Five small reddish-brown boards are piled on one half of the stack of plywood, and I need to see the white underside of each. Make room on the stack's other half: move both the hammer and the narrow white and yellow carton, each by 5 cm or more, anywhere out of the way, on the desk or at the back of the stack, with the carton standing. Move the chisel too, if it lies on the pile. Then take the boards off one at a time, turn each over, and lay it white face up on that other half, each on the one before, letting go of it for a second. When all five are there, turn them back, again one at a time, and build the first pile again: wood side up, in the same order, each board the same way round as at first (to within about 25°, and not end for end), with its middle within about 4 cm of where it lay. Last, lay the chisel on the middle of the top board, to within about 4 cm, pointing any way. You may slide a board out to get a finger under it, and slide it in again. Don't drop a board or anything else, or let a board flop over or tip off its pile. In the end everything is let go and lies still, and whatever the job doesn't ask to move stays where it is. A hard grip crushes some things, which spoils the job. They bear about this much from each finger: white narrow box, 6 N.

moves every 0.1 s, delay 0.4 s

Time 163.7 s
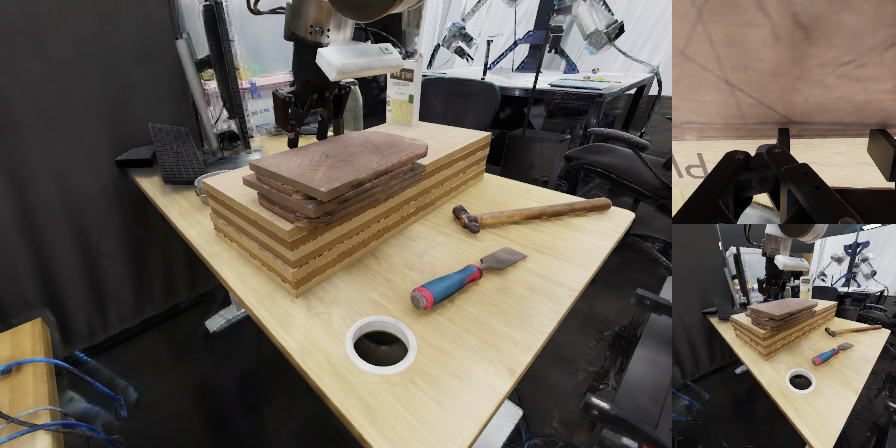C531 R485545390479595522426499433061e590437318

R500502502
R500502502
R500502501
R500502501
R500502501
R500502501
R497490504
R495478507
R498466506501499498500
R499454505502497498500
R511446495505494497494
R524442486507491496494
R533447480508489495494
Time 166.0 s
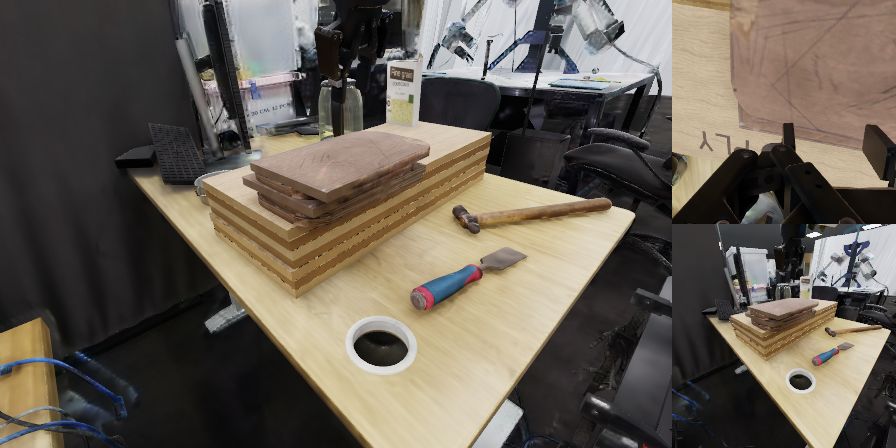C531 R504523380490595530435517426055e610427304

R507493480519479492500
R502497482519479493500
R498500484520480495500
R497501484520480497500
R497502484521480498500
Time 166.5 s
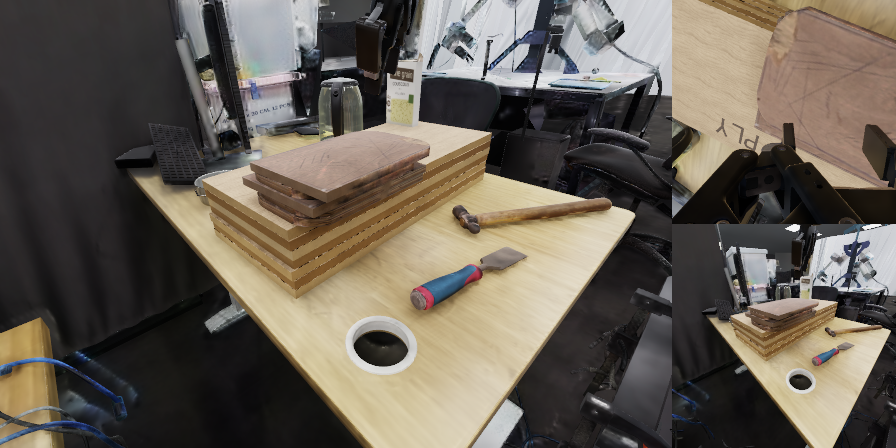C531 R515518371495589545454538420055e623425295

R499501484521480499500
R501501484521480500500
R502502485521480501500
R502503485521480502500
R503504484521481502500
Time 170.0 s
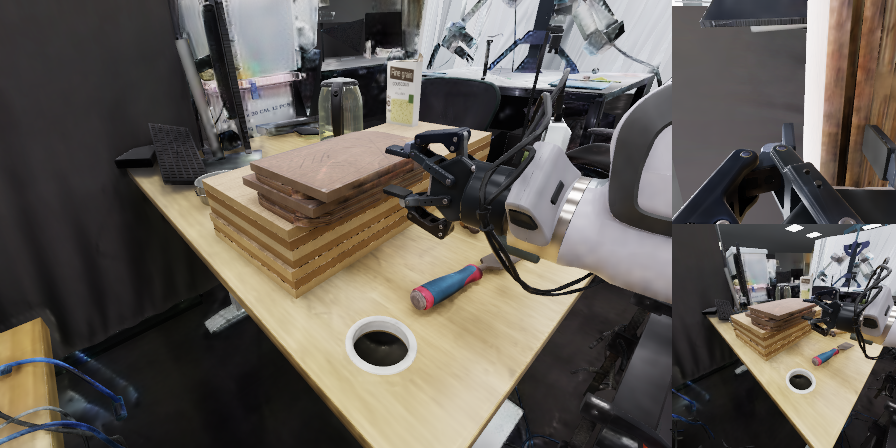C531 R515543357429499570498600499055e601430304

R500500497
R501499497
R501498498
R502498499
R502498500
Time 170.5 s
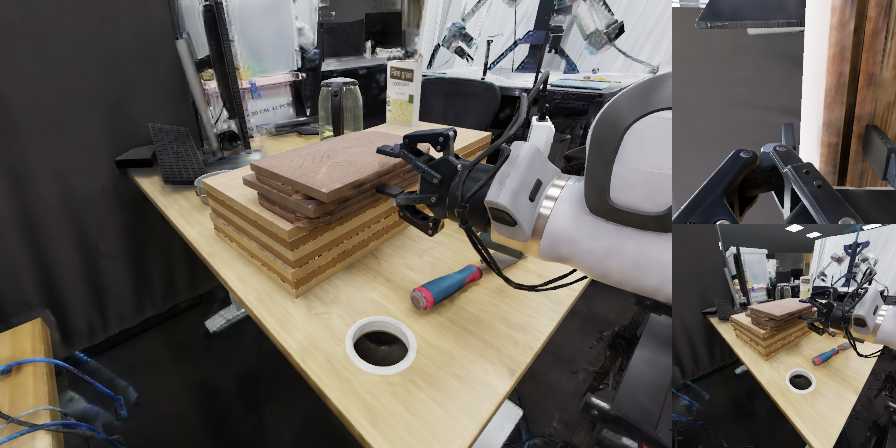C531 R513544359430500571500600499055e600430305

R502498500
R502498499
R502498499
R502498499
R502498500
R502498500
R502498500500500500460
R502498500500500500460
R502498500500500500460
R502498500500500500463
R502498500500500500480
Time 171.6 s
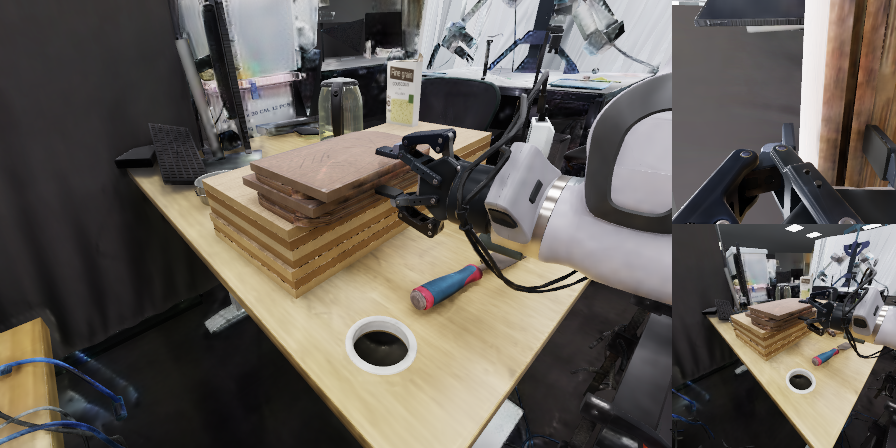C531 R513544359429500571500600499055e599430305

R502499500500500500486
R502499500500500500486
R502499500500500500486
R502499500
hold
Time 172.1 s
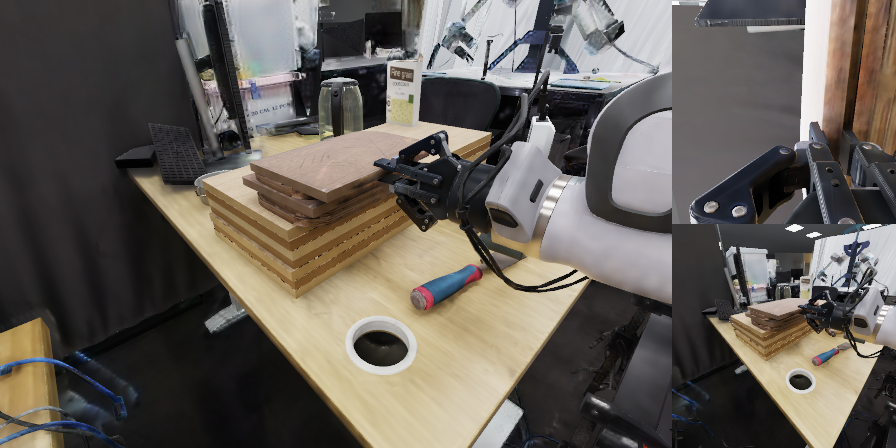C531 R513544359429500571500600500015e600430305

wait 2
R499489500
R499478500
R500467501499501500490
R500456502498502501490
R502447506495506500490
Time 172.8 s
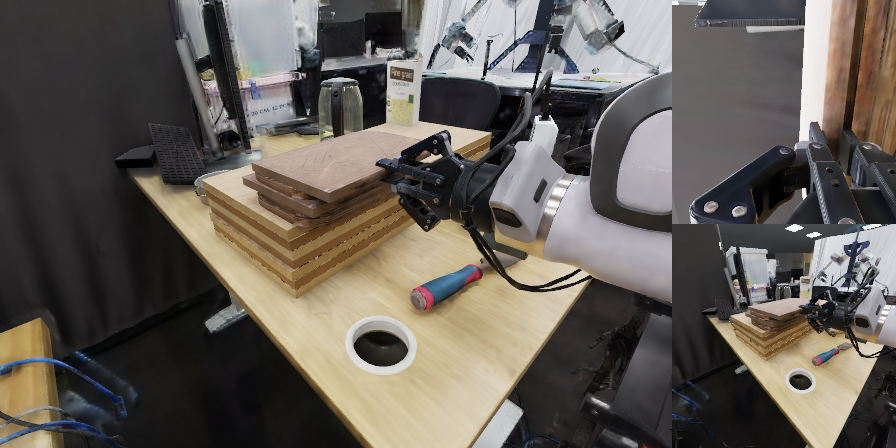C531 R513543359429501571501600499015e601430304

R505441509493509499490
R506439514489513497490
R503437518486515496490
R499439522484516496490
R496442524483517497490
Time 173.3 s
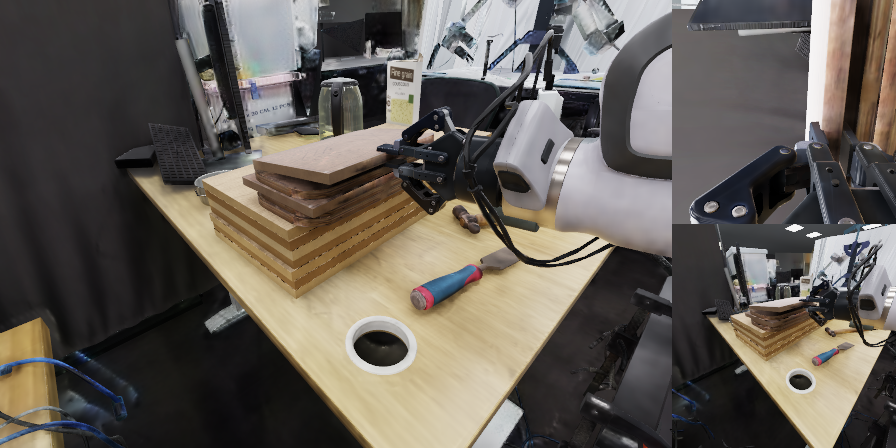C531 R514537359431509572505600492015e612427295

R493447528482517497490
R492453531482517496490
R490457533481517497490
R490459535481517497490
R491462535481517498490
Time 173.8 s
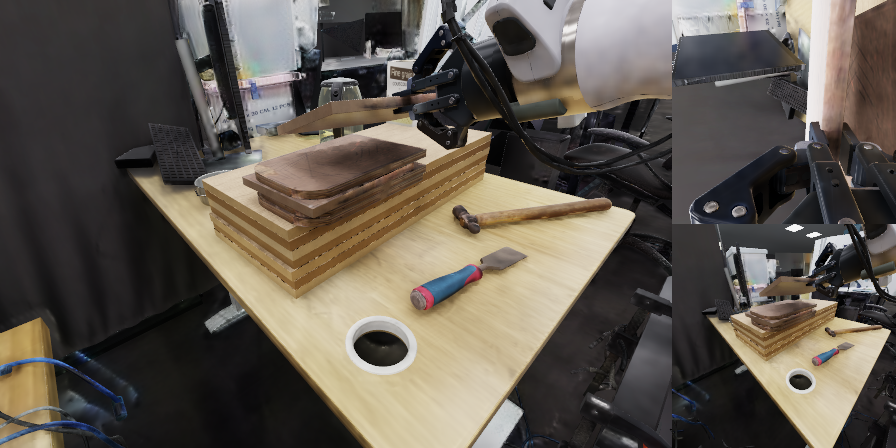C531 R520521364449531580510595470015e633426280

R492465535480517498490
R493469535480517499490
R493474534480518498490
R492480532479518499490
R490486531478518499490
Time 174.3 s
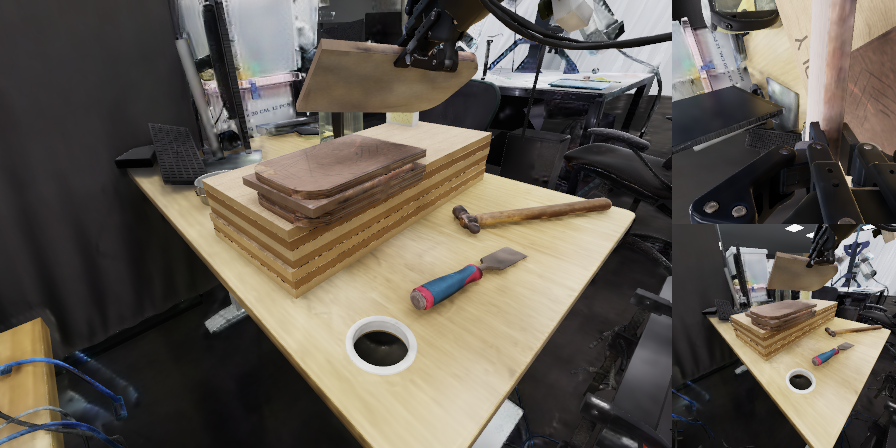C531 R521508373469555578504583444015e636427278

R489490532477518499490
R489492532476518500490
R490494532476518501490
R491496531477518502490
R493498529477518503490
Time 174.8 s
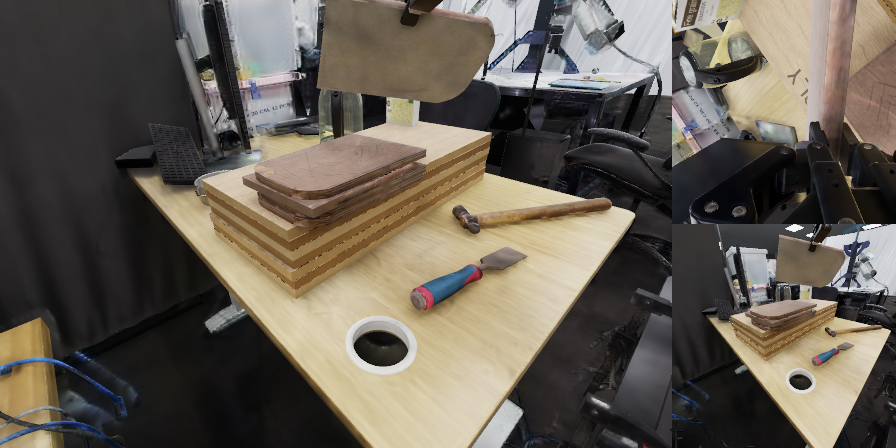C531 R525497383485572568487566426015e636426282

R494499527477518504490
R495501526477517505490
R497501526477517506490
R498502526478517507490
R500503526479518507490
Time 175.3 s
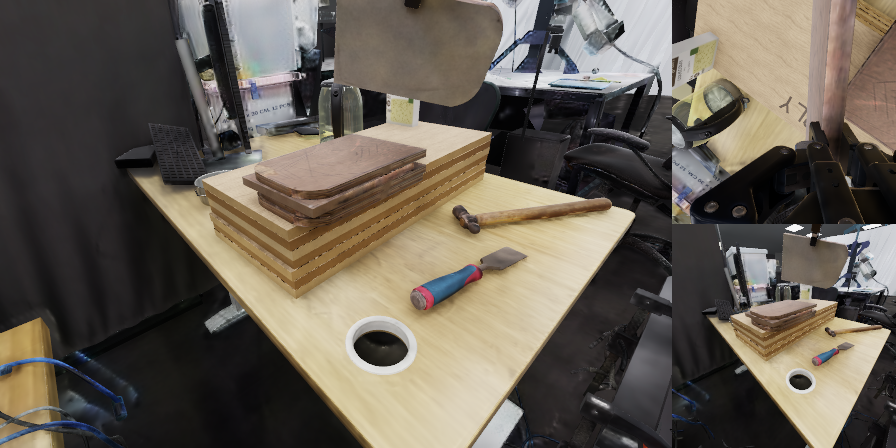C531 R529493392494587549463544418015e630425290

R501505525479518509490
R501506524480518510490
R501507523480518511490
R502507522481519512490
R502508521482519513490
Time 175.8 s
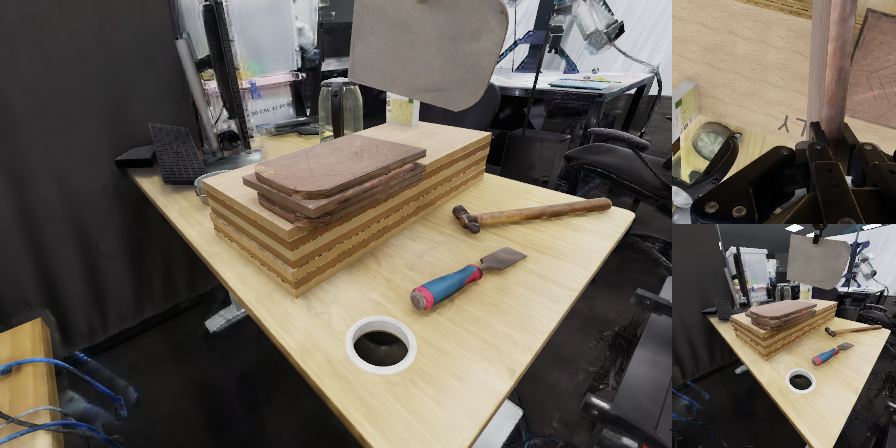C531 R534491399491595529440518422015e626425296

R502509521482520514490
R502511519483520515490
R502512519484520515490
R502515518485520516490
R503518517486520517490
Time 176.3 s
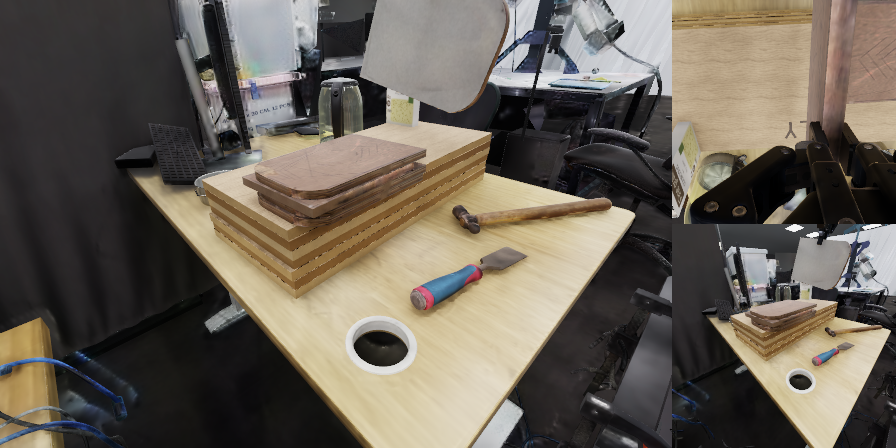C531 R540491406478596514423491437015e625425300

R504521515487520518490
R506522513488520519490
R508522510490520520490
R510520507491519521490
R512520503493518522490
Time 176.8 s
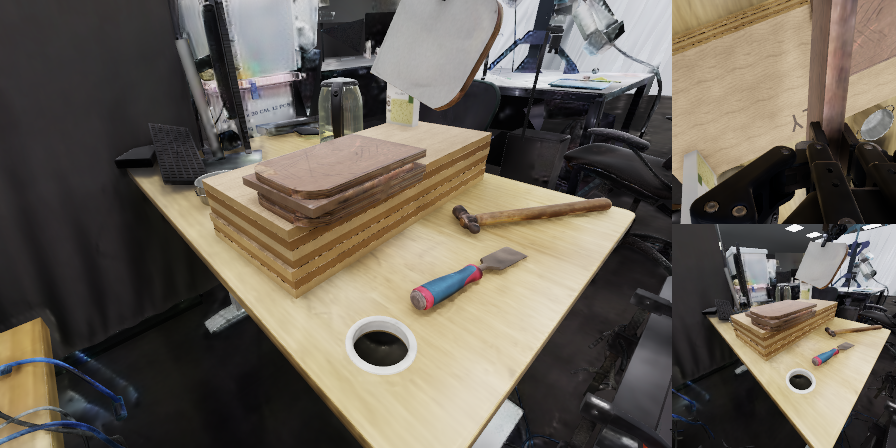C531 R546492413460591508415466459015e627425301

R513519501494517522490
R513521500496517522490
R513521499497517522490
R513522499498516523490
R513523498499516523490
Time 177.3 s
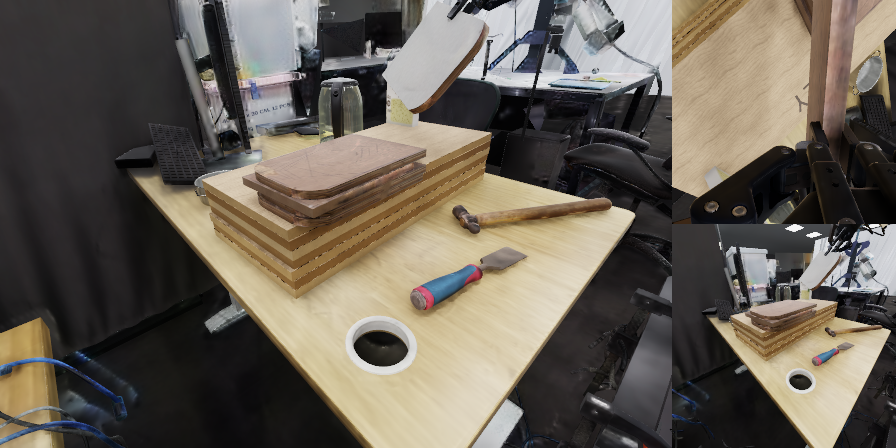C531 R553500419440579514420442486015e630425300

R512524498501516523490
R510525498502516523490
R508529498503515523490
R508531499504515523490
R507533502506515522490
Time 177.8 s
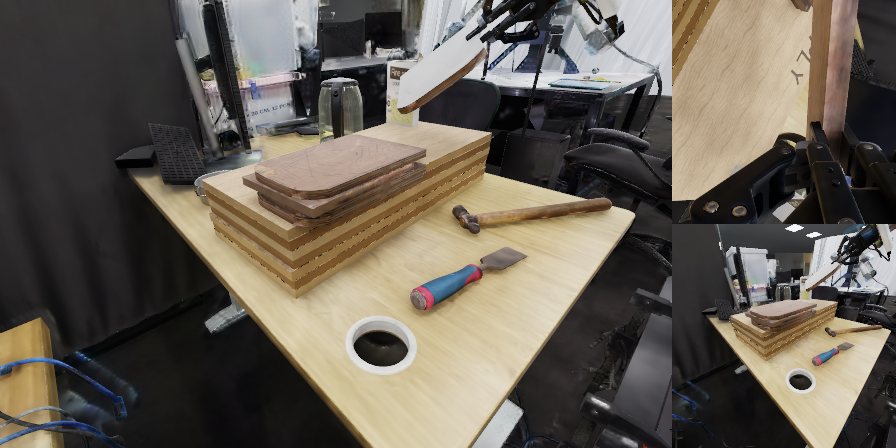C531 R562509420426560530438422504015e636425296

R506534505507514522490
R501524510506510516490
R501527514507510515490
R501530518508512516490
R500524519508510514490
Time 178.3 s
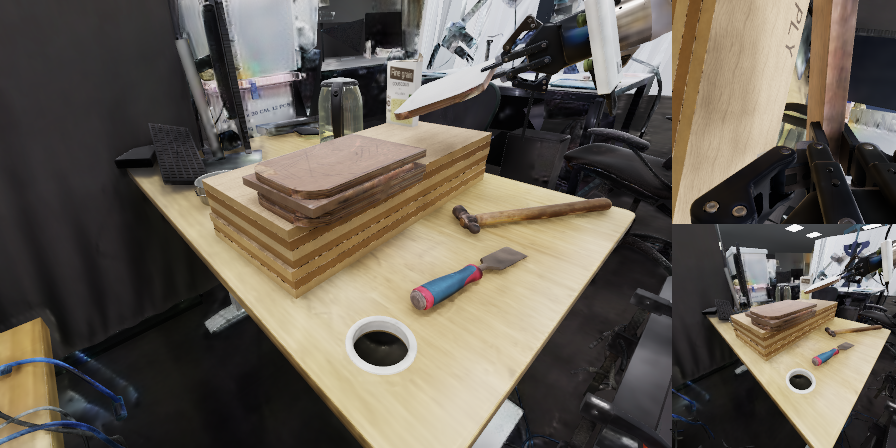C531 R569523417421537550463408511015e638426298

R503533519509511513490
R505538520509512514490
R504529520509510511490
R503534520508508508490
R500533522507507506490
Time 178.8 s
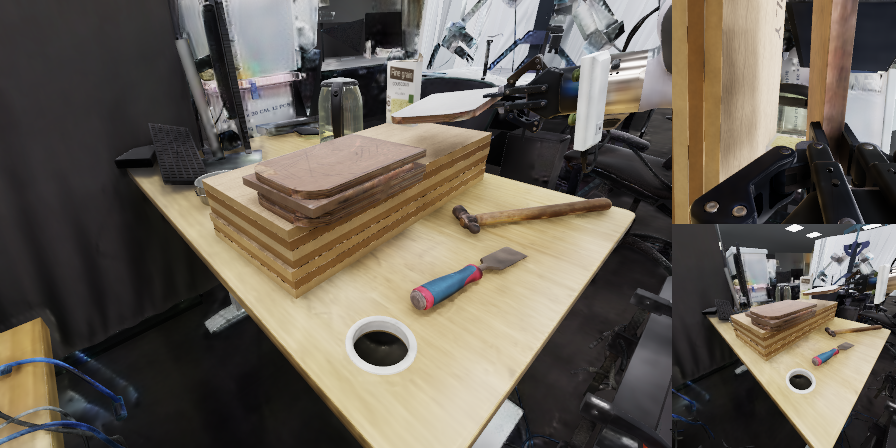C531 R571534416424518562484402509015e631427307

R497521521507505504490
R493520522506502502490
R492517525506501501490
R493510526506501501490
R493510526506501501490
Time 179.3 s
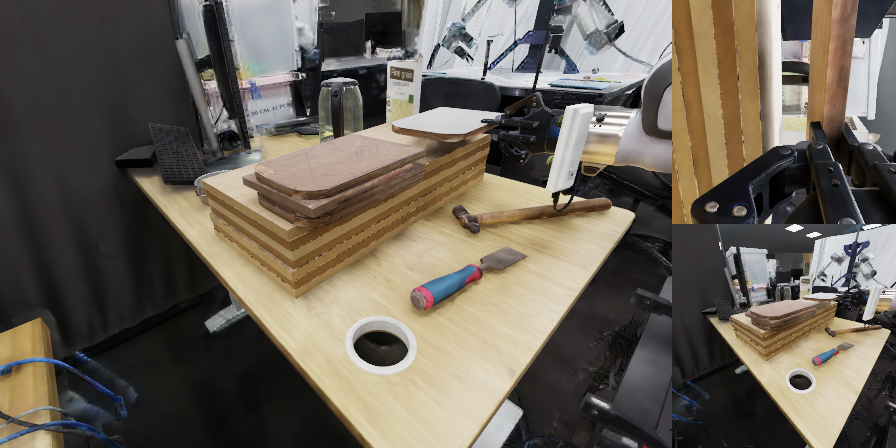C531 R572546417430505571499400506015e615432324

R494510524505501501490
R494509523505501501490
R494508521505501501490e488517521
R494507521504500501490e491516521
R495506521505501501490
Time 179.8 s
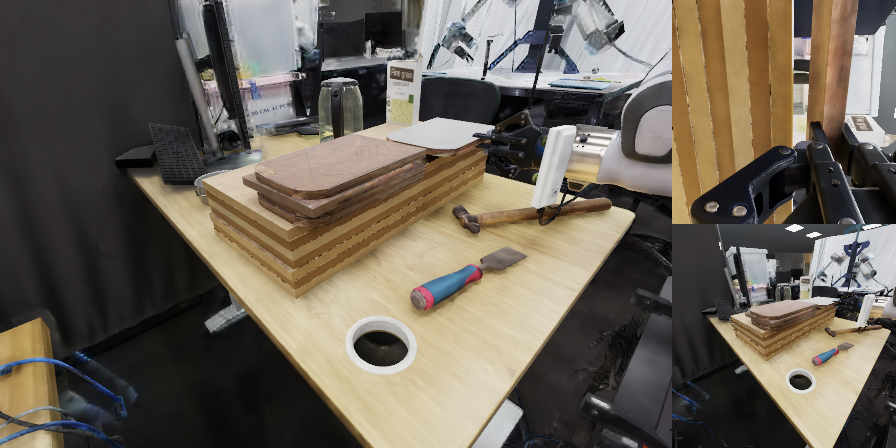C531 R570553420431504572499400504015e606437332

R496506521505501501490
R496506519505501501490
R496504517505501501490
R497503516505501501490
R497502515505500500490
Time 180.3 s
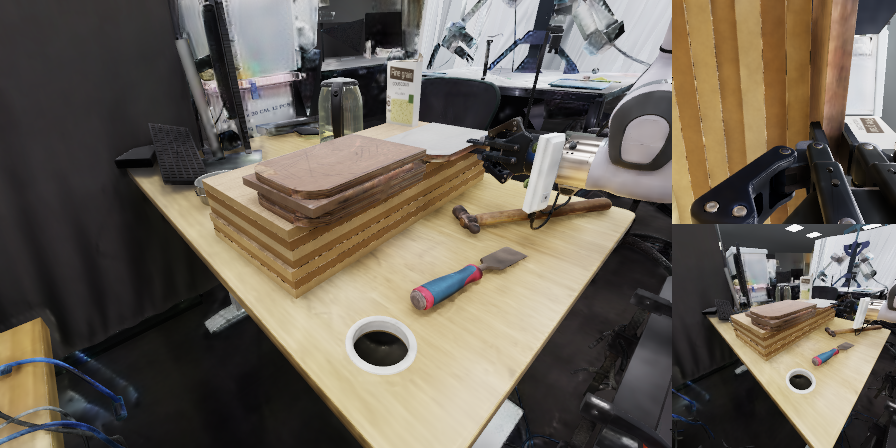C531 R568557422431504572500400505015e604440336

R497502515505500500490
R498502515505500500490
R498503513504501500490
R499504508
R499504503
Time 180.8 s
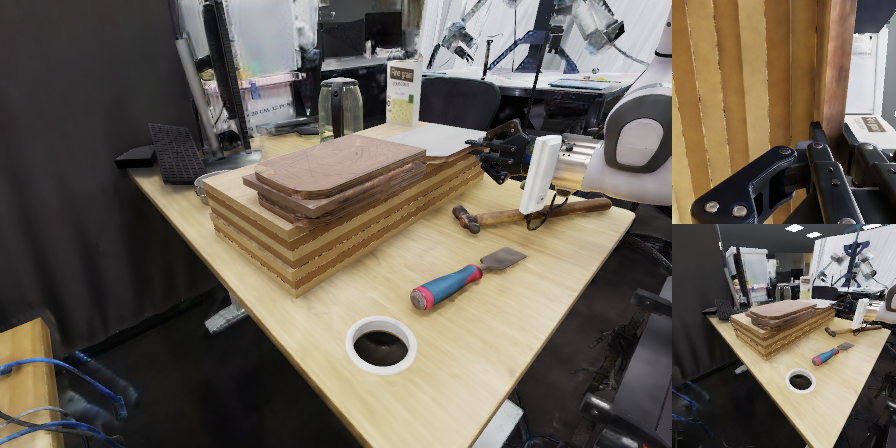C531 R568557423431503572500400504015e603441337

hold
hold
hold
hold
R501500499499500499540
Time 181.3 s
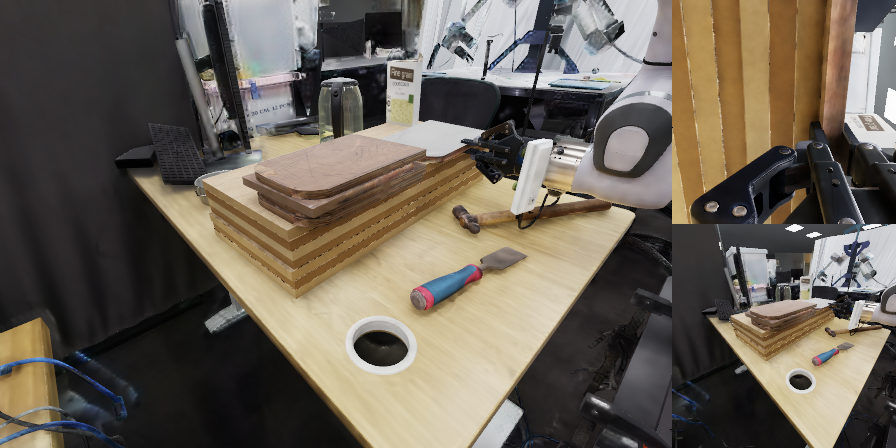C531 R567558427431500573501400500015e601444340

R501500499499500499540
R501500499499500499540
R501500498499500500528
R502501497499500499515
R501501497
